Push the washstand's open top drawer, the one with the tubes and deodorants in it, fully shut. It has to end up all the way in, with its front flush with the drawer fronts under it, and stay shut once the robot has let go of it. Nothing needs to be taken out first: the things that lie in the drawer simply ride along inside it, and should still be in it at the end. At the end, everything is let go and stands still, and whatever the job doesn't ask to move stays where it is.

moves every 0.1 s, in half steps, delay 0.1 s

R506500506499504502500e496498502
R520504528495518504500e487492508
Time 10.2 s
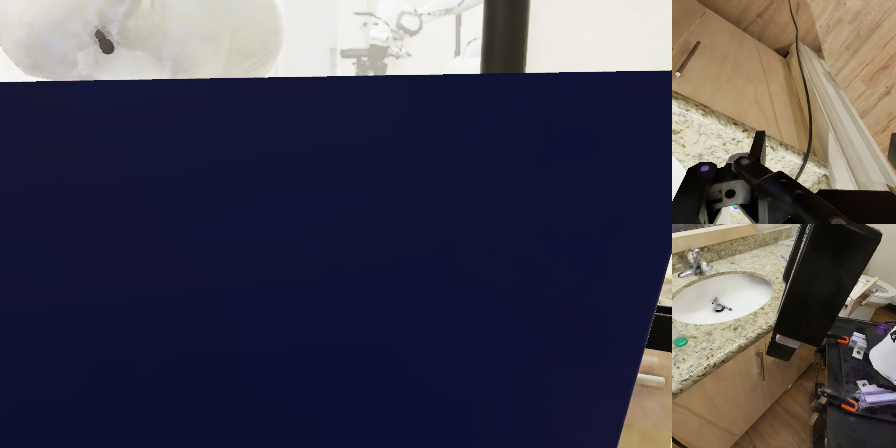C513 R388503460484596522403489476088e469417351

R546508557491538511500e473484518
R583516596485562519500e456474533
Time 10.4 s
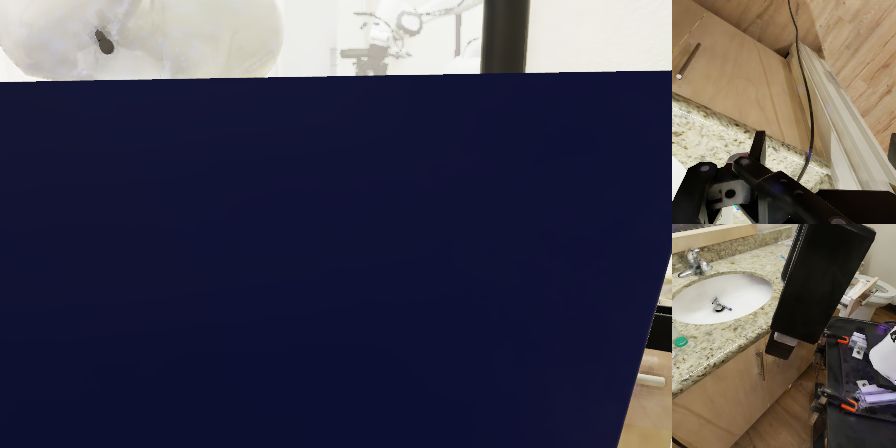C513 R390503462484596522402488483088e468417352

R623524630481586526500e441466552
R666534651476608532500e434458571
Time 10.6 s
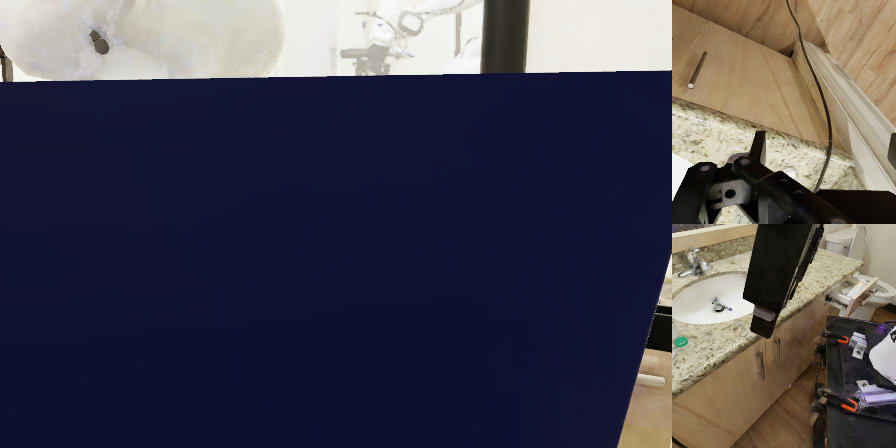C513 R398504470483596521402482502088e465415353

R711546657473628537500e433454590
R759558648471646541500e441452607
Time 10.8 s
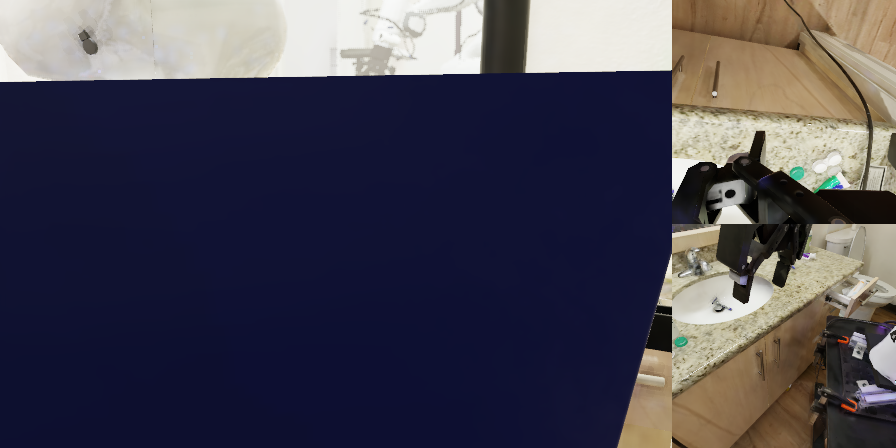C513 R412507481481596521409475532088e460413358

R693544604480608530500e460464589
R726550586479618532500e474466598
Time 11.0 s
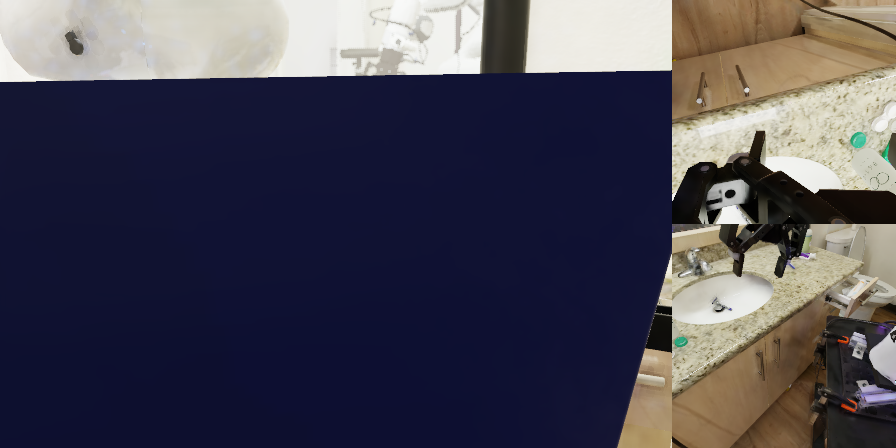C513 R433512490479595521428470562088e457410364

R769558561480636534500e485470605
R716544543485608526500e492478584
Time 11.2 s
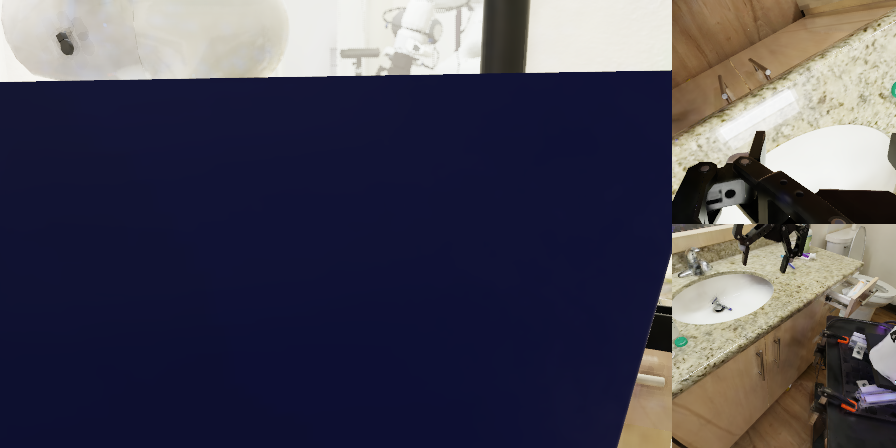C513 R448515494478595523452469582088e455408370

R772560510484624528500e505480594
R810576463482646531500e520482600
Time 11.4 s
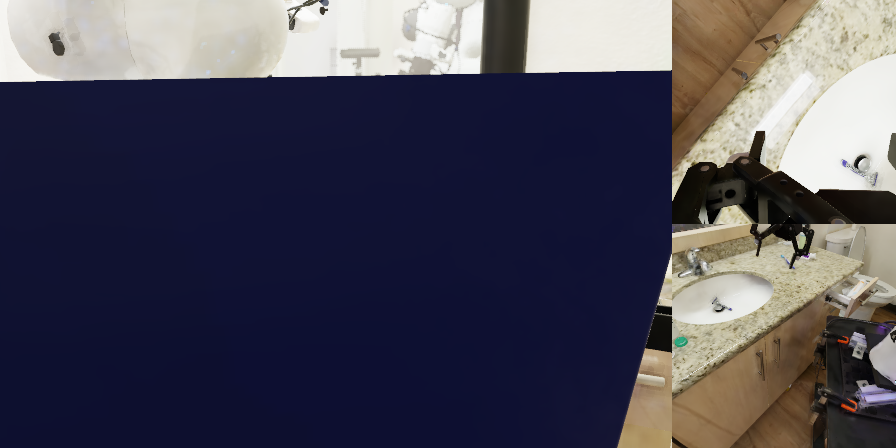C513 R468520495479594525479470593088e454407375

R743560462486616524500e520488578
R776576410485628526500e534490583
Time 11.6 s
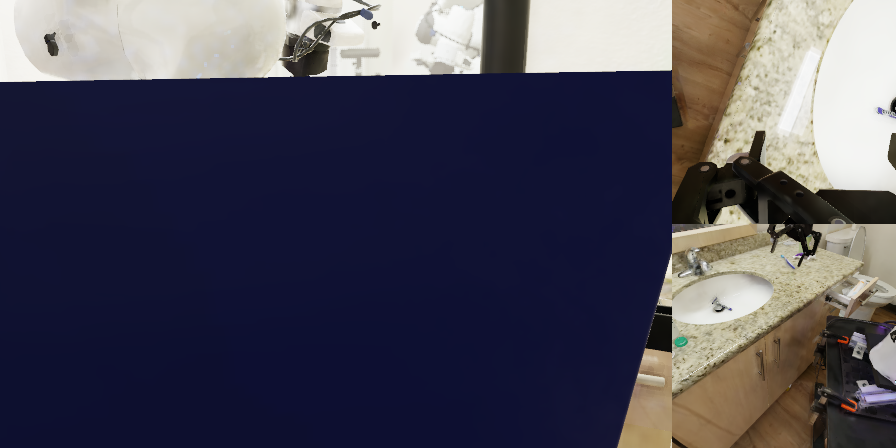C513 R491525490482594528516474595088e456406380

R788584355485644526500e548496580
R721564380489614519500e541498561
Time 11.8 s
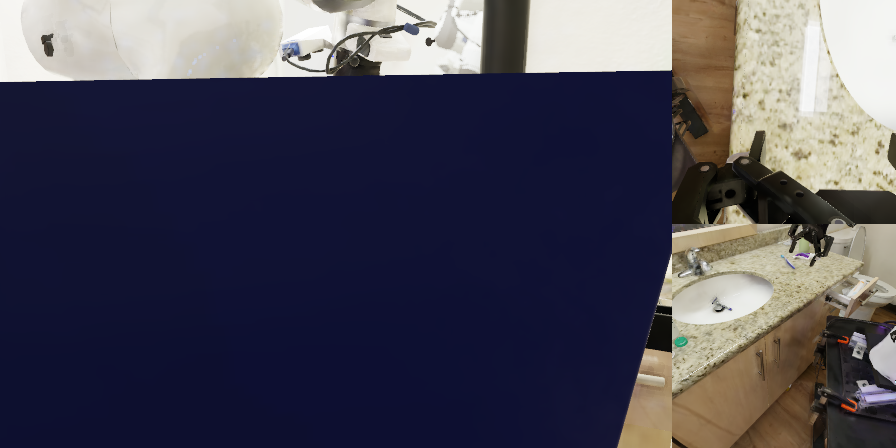C513 R510531482486594531547479586088e458405385

R727576324487624520500e553502557
R714580279487634520500e562504551
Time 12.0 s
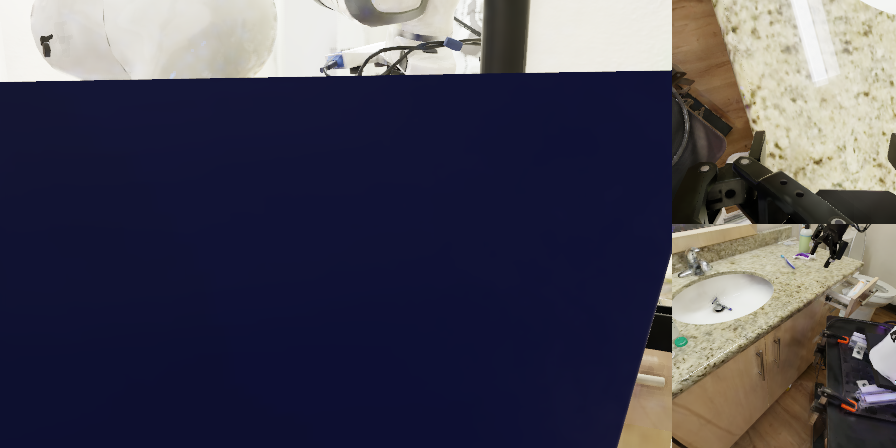C513 R527536469491595531571485568088e461405388

R658560327490604515500e551504539
R648564284487608516500e559508534
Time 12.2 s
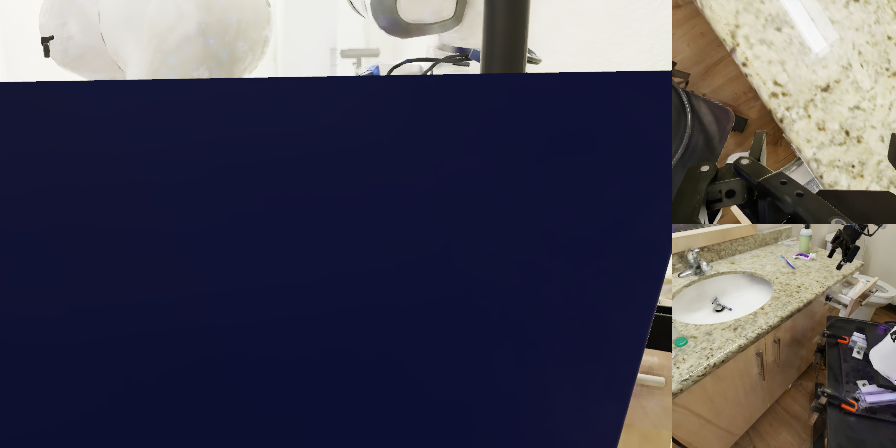C513 R542542451496595530590490542088e464405391

R626562267488612514500e562510527
R591546323491586511500e549508520
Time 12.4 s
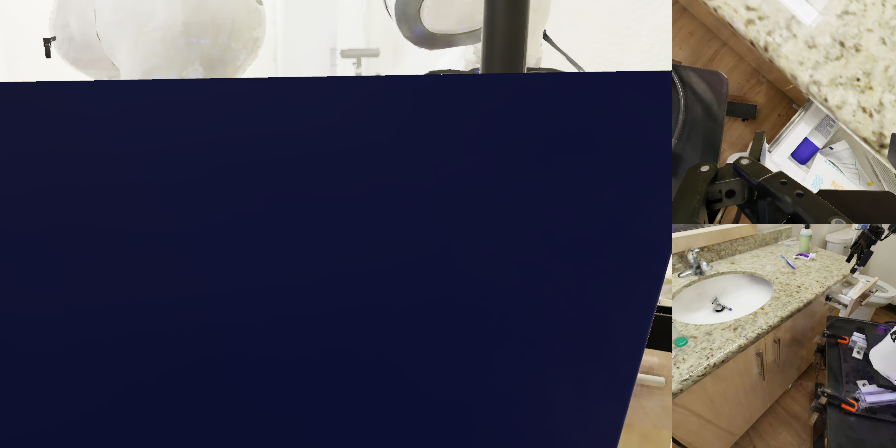C513 R550546436500596528598495518088e468406392

R573548306491584511500e552510515
R555542316492580509500e548510510
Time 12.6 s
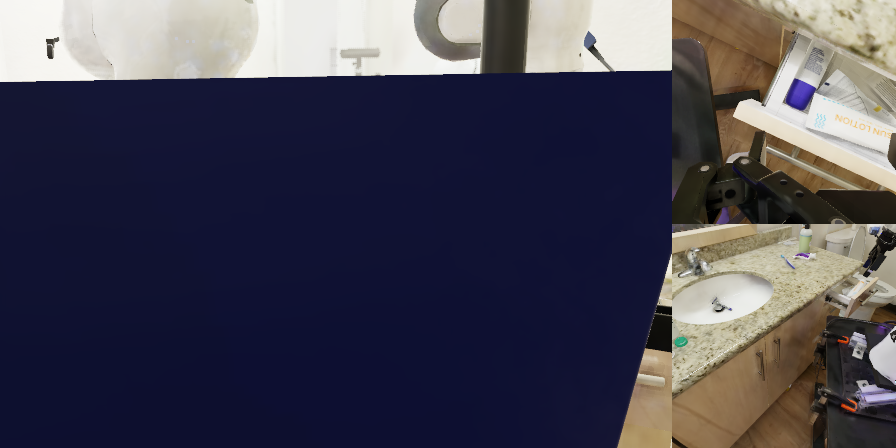C513 R556550420503597525600498497088e471406393

R543536327491574506500e546510507
R529526366492556504500e536508504
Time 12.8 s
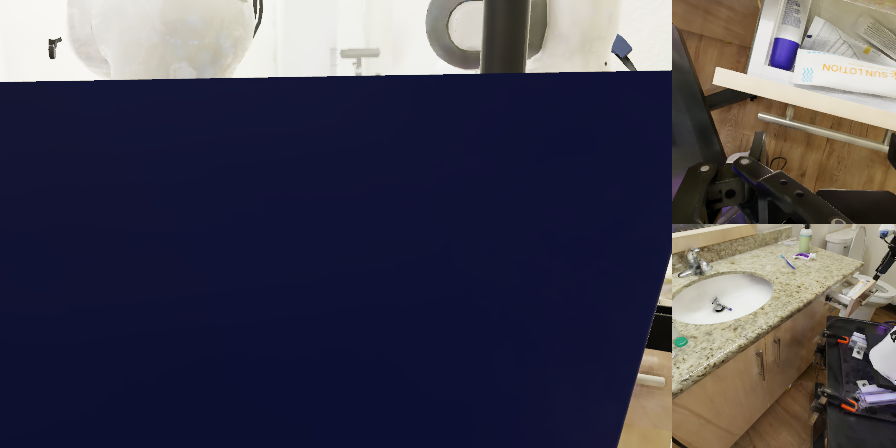C513 R559553406506597522597499478088e474407393

R522514423496534502500e523506506
R517504471497518501500
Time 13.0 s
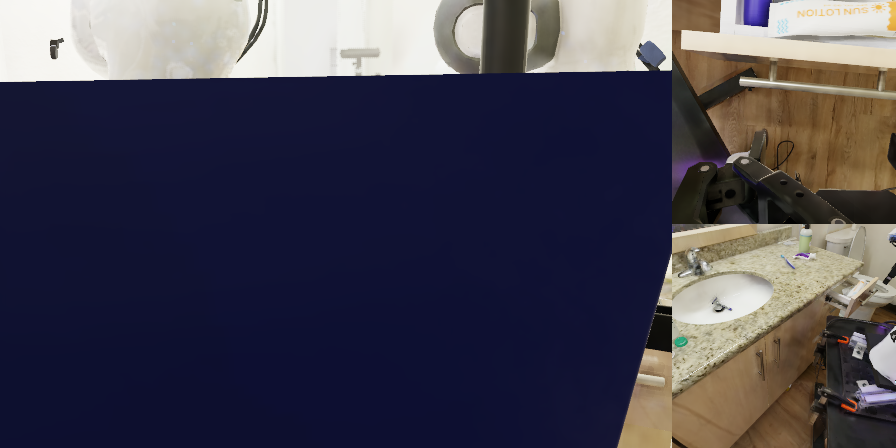C513 R559555398507598520595500467088e476407393

R516500494500510500500
R514498500500506500500
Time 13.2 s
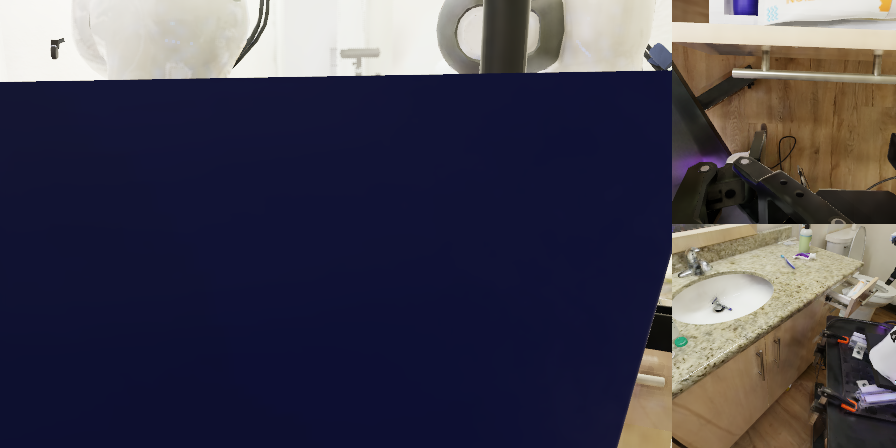C513 R560555397507598519594501465088e476407393

R513498499
R512498501
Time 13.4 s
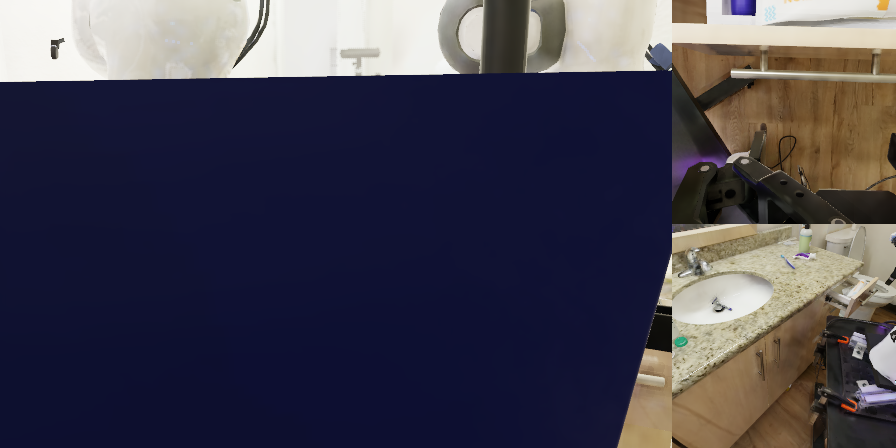C513 R560555397507598519594500465088e477407393

R509498501
R506500502
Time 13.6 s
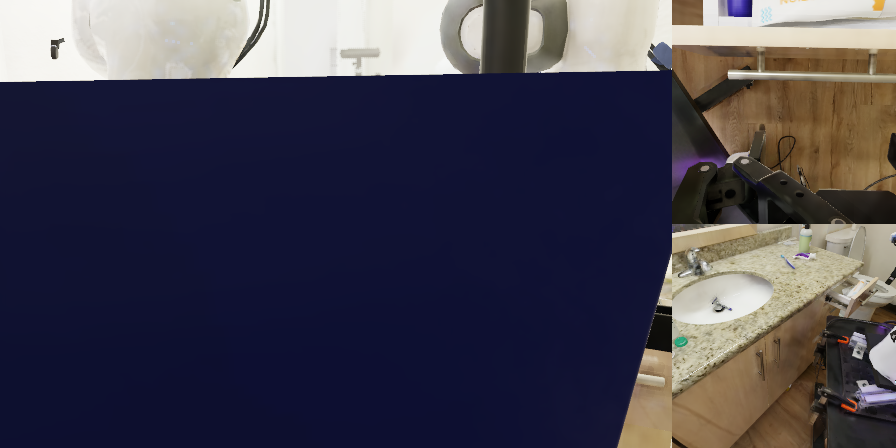C513 R561555397507598519593500464088e477408393

hold
hold
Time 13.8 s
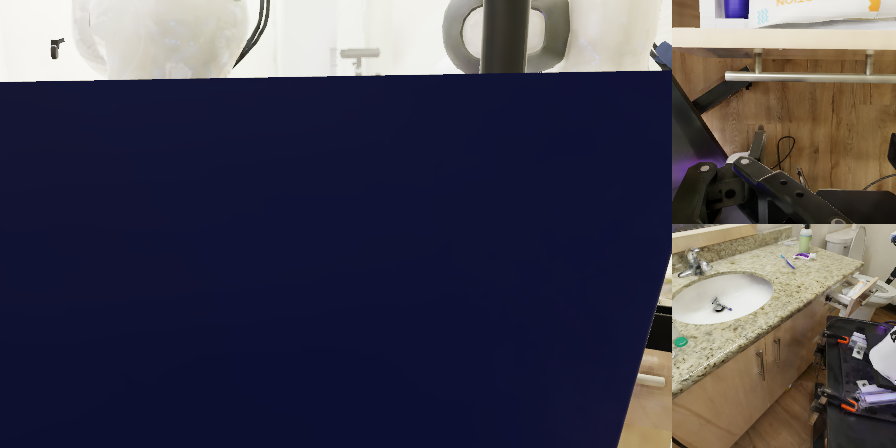C513 R561555397507598519593500463088e477408394

hold
hold
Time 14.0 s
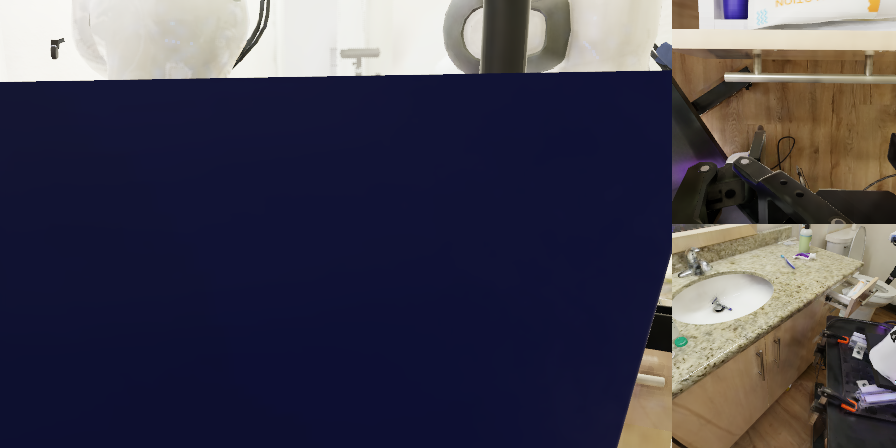C513 R561555397507598519593500463088e478408394

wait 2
R498526499
R498554499
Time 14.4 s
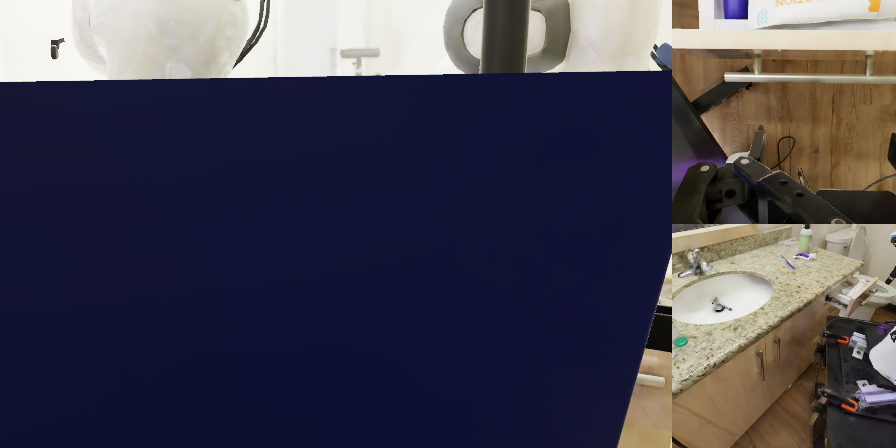C513 R561555397507598520593501463088e478408395

R499582497
R504602491494496498500
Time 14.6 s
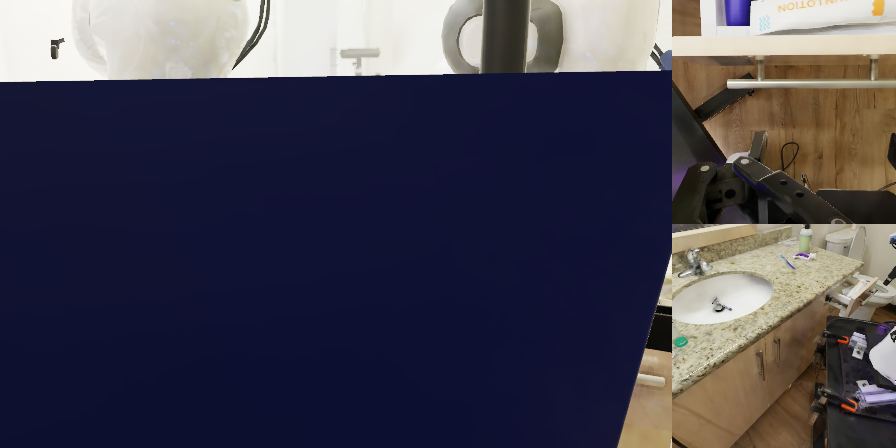C513 R560559399508597523592502462088e482409397

R508612484491494499500
R508588481491494499500
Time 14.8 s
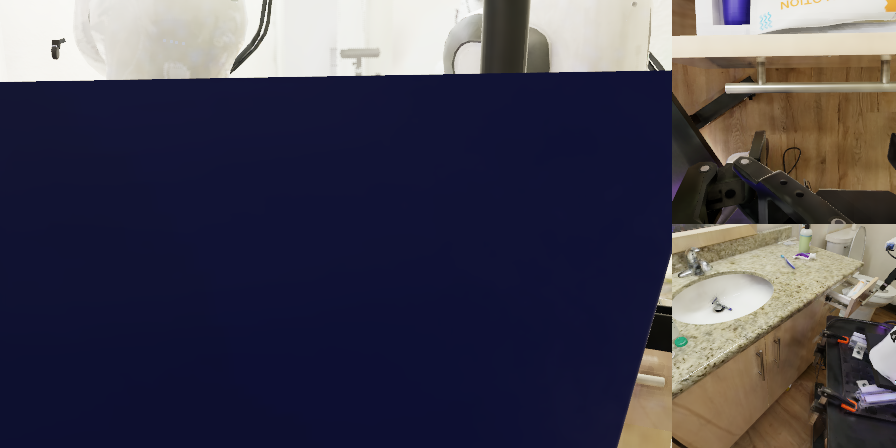C513 R560566399508597522592501462088e488412402

R511586481493494500500
R516586484494496498500
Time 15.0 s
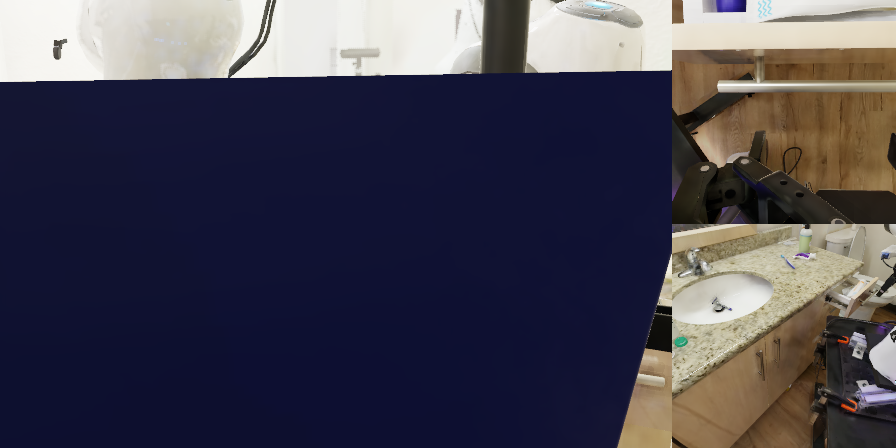C513 R560573399507598521593502462088e494416406

R516578487495496497500
R516576494494496498500
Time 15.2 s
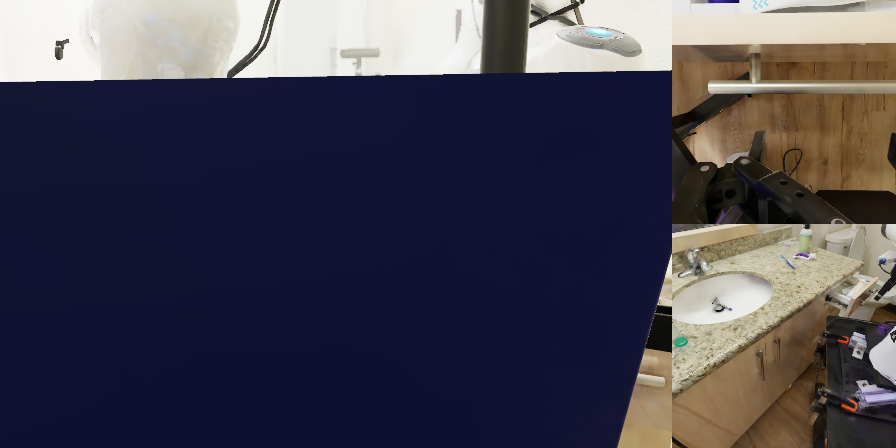C513 R560578399507597522592502462088e500420408

R517572499494496498500
R523552513494496498500
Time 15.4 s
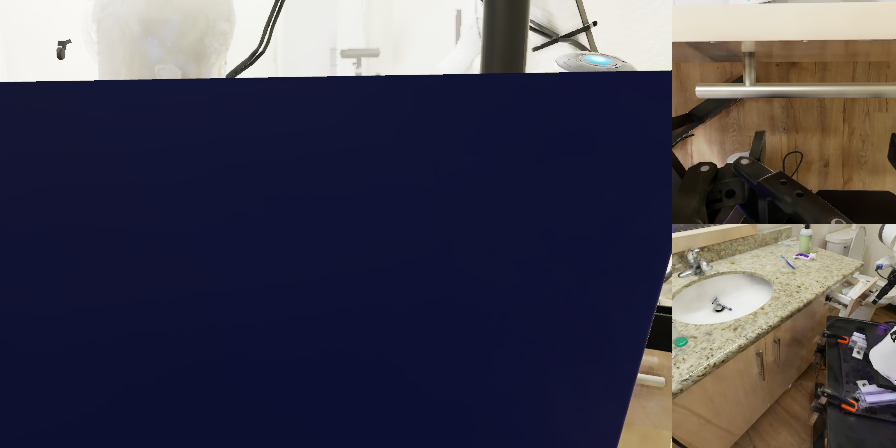C513 R561584400506597522592502462088e504423410

R528536523495496497500
R531520533500496493500
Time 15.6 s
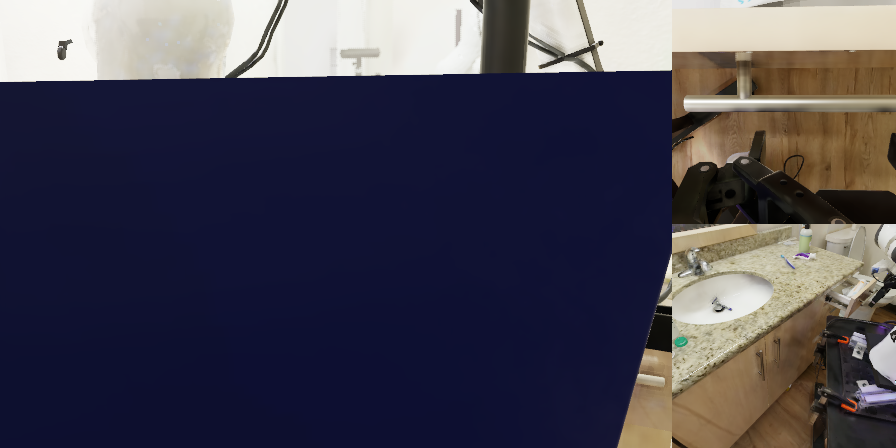C513 R562587403506598521593503462088e507426412

R531512540507496490500
R534508549513496487500
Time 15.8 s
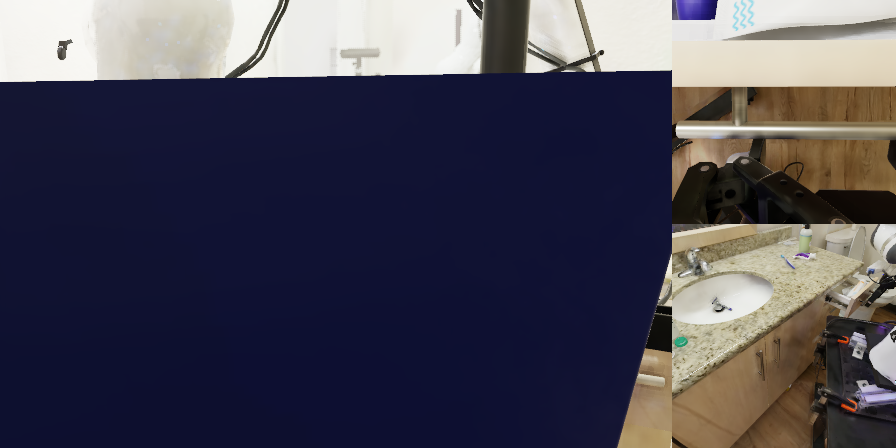C513 R563589406507597523593502463088e508428413

R541508565521498487500
R546508583526498486500
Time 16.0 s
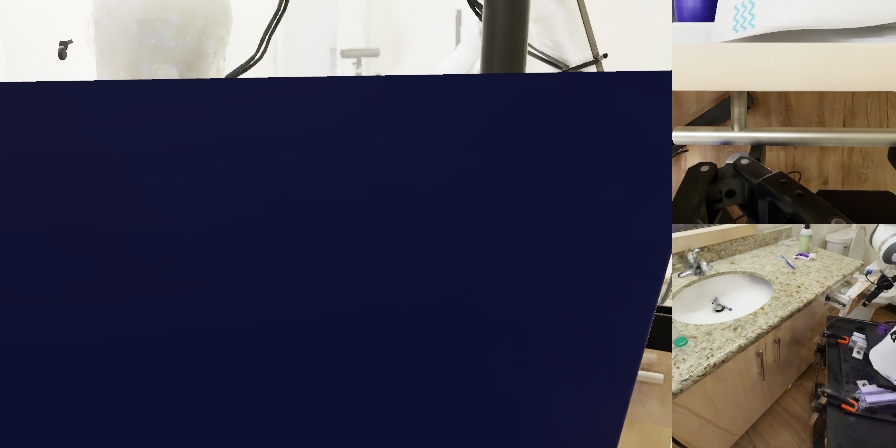C513 R565590410509596526593501463088e509429413

R550508595530498487500
R548506590529496486500
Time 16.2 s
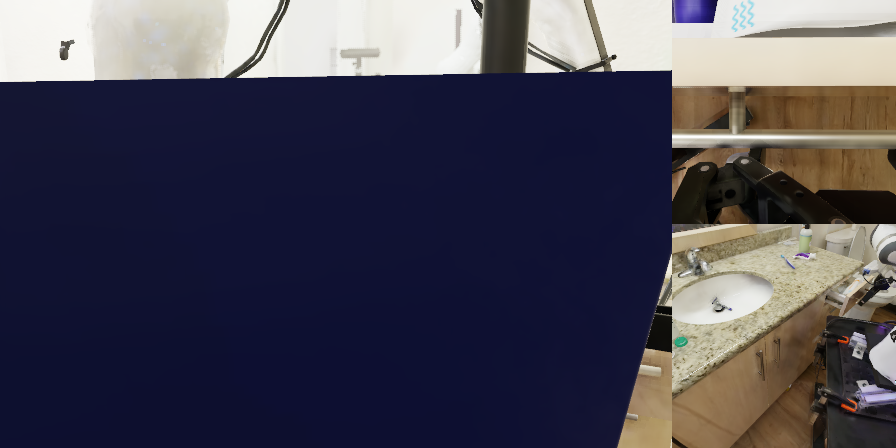C513 R567591416512594533593501462088e511430413

R549504593529496486500
R549504593529496486500
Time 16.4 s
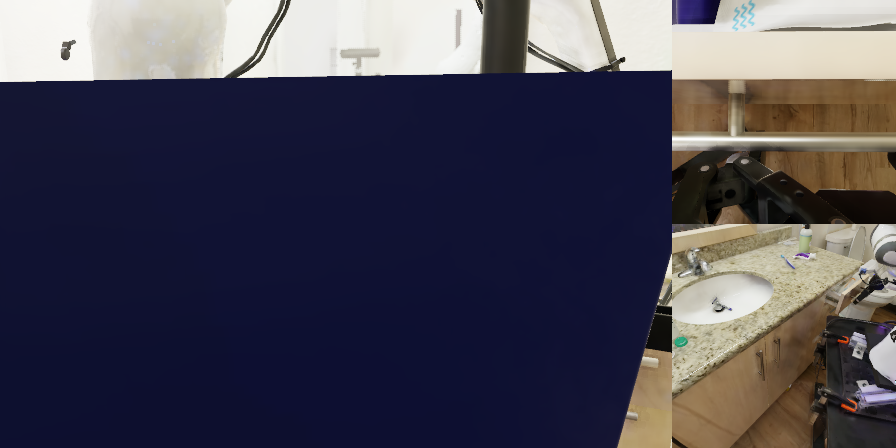C513 R570591422515591539593501463088e512431413

R546502586528498487500
R547498589528498487500
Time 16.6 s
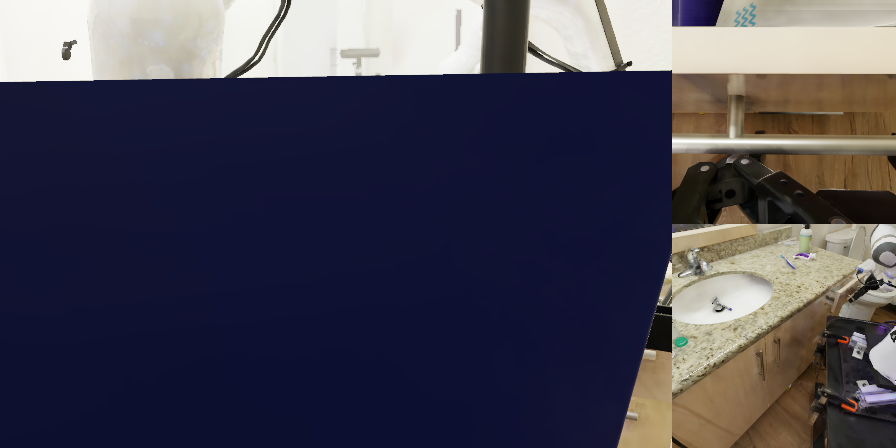C513 R572592429517587546593501463088e514433413

R547496591529498486500
R544494582525498488500
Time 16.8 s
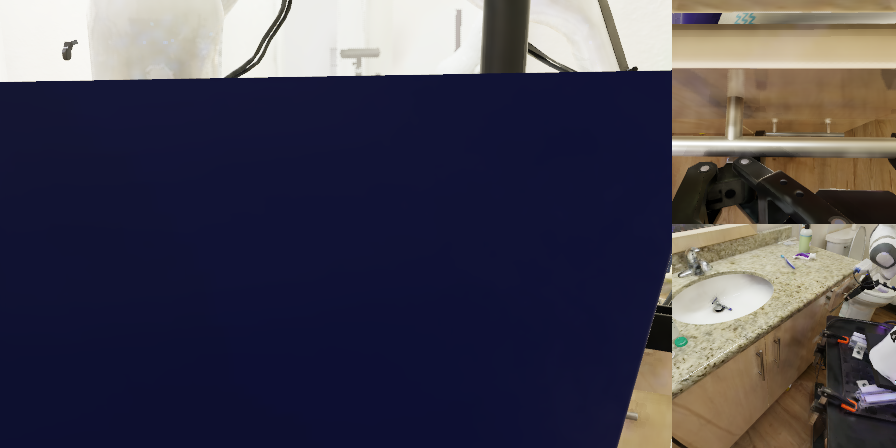C513 R575592435519584551593501463088e515434413

R543494579517498489500
R545496585510498492500
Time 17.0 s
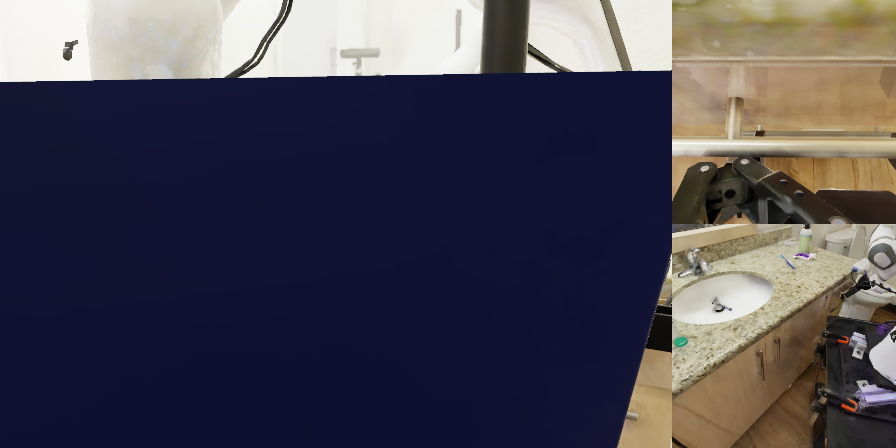C513 R576592439521581555593501463089e516436413

R539496571506498494500
R530496549
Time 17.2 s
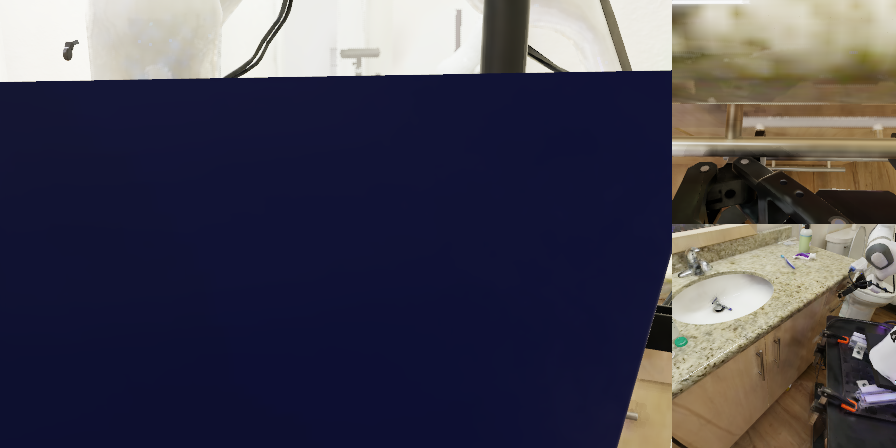C513 R578592443522580557593501463089e516436414

R523496534
R523496534
